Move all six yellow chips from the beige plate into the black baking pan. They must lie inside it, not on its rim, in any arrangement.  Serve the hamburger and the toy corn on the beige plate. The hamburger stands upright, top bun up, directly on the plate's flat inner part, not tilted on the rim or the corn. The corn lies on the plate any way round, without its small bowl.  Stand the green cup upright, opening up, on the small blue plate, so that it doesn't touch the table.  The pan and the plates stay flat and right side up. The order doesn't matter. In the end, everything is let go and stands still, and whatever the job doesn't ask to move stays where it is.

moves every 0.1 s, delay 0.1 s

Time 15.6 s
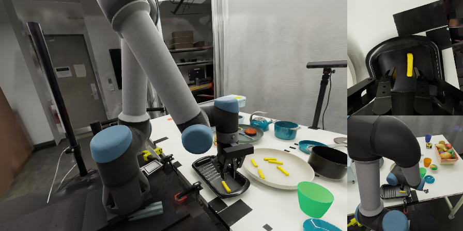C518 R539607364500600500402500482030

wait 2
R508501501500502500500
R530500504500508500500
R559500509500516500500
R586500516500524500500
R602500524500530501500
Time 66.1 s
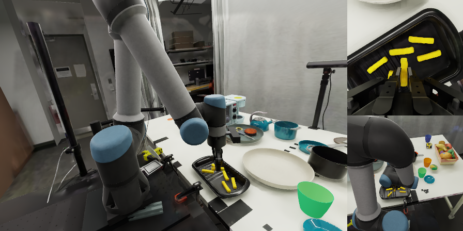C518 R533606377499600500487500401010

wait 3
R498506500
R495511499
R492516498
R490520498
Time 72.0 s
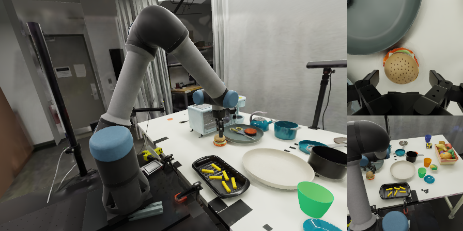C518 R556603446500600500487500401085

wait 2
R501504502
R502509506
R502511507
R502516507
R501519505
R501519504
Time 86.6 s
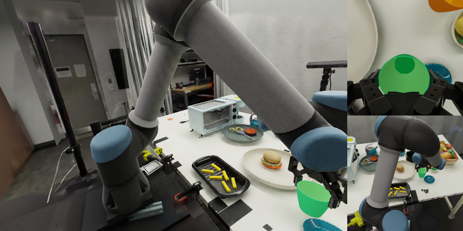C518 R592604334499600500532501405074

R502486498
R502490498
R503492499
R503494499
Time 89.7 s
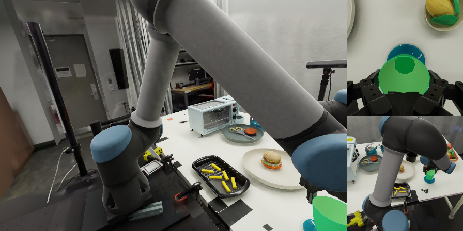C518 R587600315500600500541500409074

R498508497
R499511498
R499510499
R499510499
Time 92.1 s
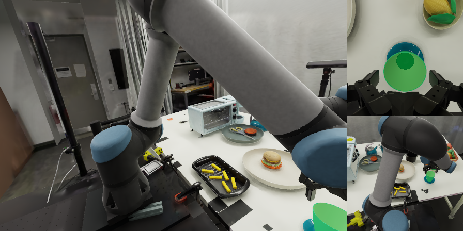C518 R586598314500600500541500409085

hold
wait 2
R508501499
R528501496500497500500
R555502492500495500500
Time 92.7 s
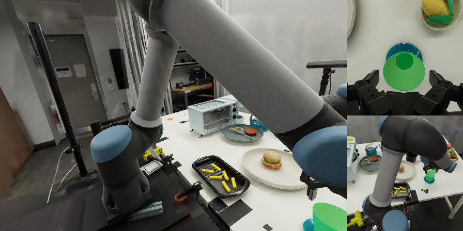C518 R588597314500600500541499409085

R580504491500493501500
R595506492500491501500
R596507495500491501500
R579508498500492501500
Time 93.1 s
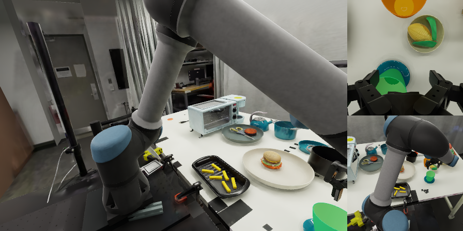C518 R607597312500600499547499412085

R555507500501495501500
R532506502501497501500
R516506502
R507505502
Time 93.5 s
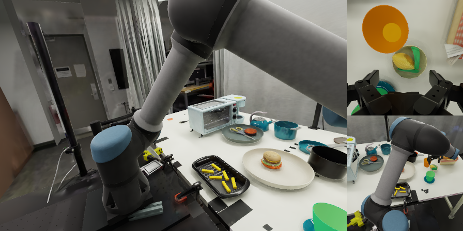C518 R620598312500600500550500413085

R503505502
R501504502
R500504502
R499503502
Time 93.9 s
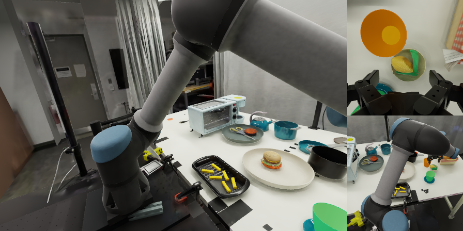C518 R621599312500600500550500414085

R499502501
hold
hold
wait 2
R502505500500500500488
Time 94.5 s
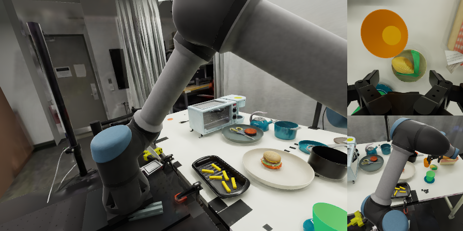C518 R621599312499600500551501414085

R505510500500500500488
R505511500500500500488
R505515500
R504518499
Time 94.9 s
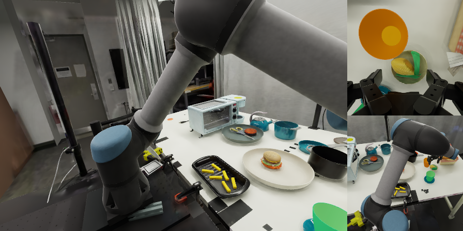C518 R621601312499600500551501414073

R503520499
R503521499
R502521500
R501517500
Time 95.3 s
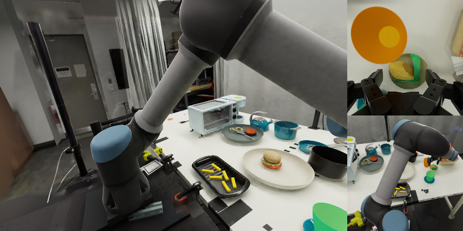C518 R622606312499600500551501414073

R501513500
R500508500
R500505500
R500503500500500500460
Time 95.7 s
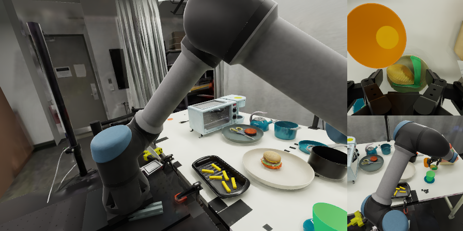C518 R622609312500600500551500414073

R500501500500500500460
R500500500500500500460
hold
R500499500500500500460
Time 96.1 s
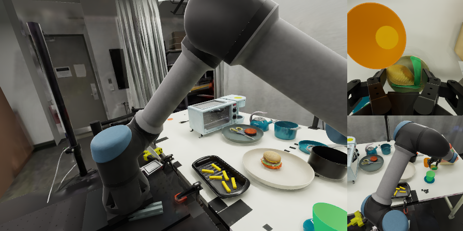C518 R622609312500600500551500414053

R499498500500500500460
R499492500500500500460
R499486500500500500460
R500480500
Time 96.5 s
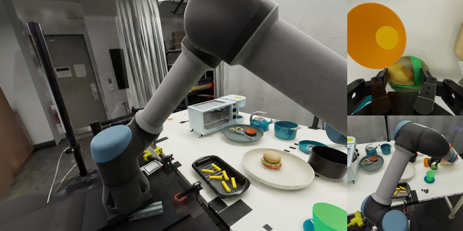C518 R622609312499600500551501414052

R500476500
R501473500
R502471499
R502475499
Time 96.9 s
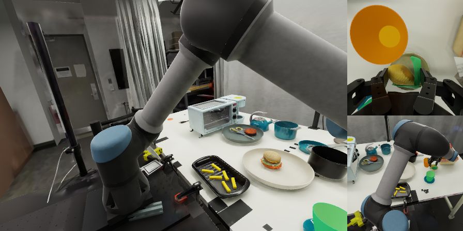C518 R622605312499600501551501414052

R503474499
R503474499
R503472499
R503470499
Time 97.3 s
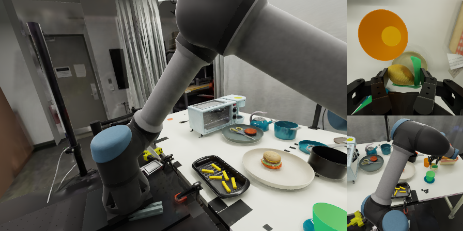C518 R622600312499600501551501414052

R503469499
R503468499
R503474499
R503480499
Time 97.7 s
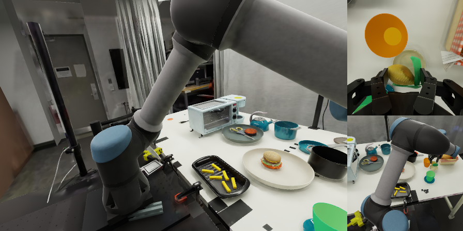C518 R622594312499600501551501414052

R503485499
R502489499
R502492499
R502495499
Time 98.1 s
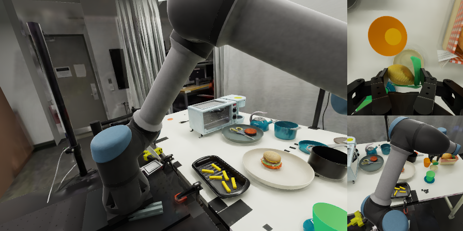C518 R622591312499600500551501414052

R501498500
hold
hold
R500502500
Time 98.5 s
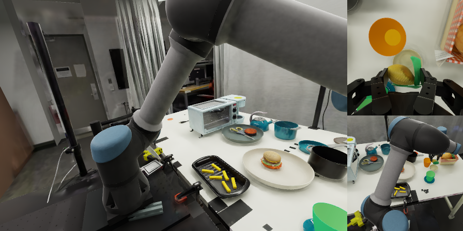C518 R622590312500600500551500414052

R500502500
R500502500
R499502500
R499502500
R499502500
R499502500
R495504514
R484508548
R466512593
R444515634
R449511616
R433512626
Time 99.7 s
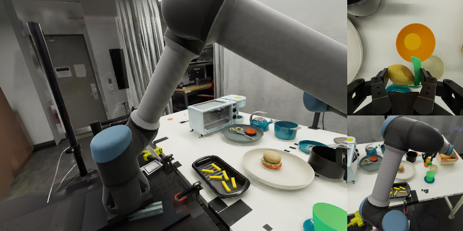C518 R614594335499600500551501414052

R448508590
R440509590
R447507573
R459505553
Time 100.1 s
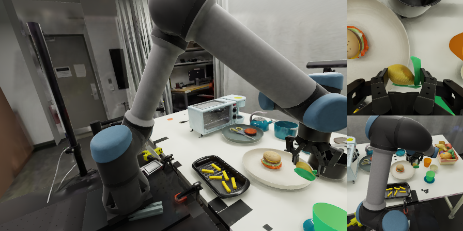C518 R600596358499600500551501414052

R473502534
R485500519
R493499509
R497498504
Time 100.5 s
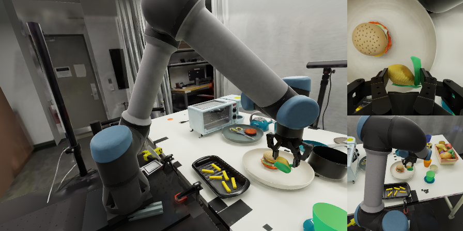C518 R593598366499600500551500414052

R498498502
R499498501
R500498500
hold
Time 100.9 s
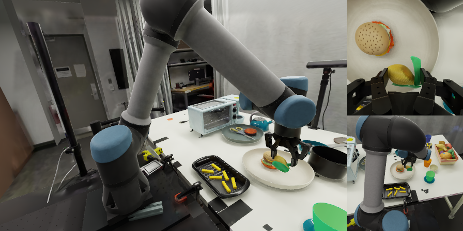C518 R592597367500600500551500414052

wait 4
R499506502
R498511505
R497516507
R495520509
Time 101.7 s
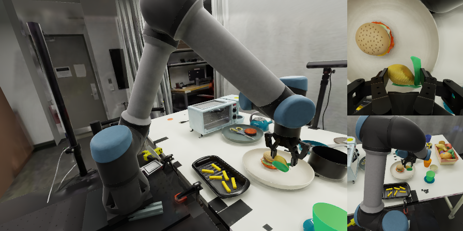C518 R593598367500600500551500414052

R495522510
R495524508
R496526506
R497527504
